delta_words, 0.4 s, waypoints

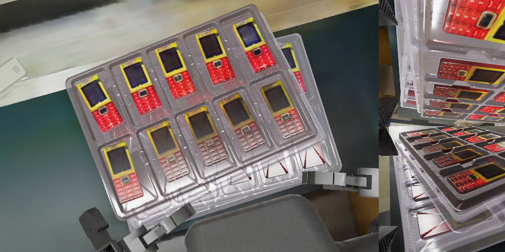R 258 922 45, -76 64 8, 64 77 -6, 108. L -13 922 -27, 63 64 43, 53 -77 37, 108. Camera 1007, 0 98 18, 100 0 0

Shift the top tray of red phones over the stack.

R left 34 up 65 away 69 tipaway 19 ccw 11 tipleft 8 L left 19 up 70 away 37 tipaway 17 cw 10 tipleft 4
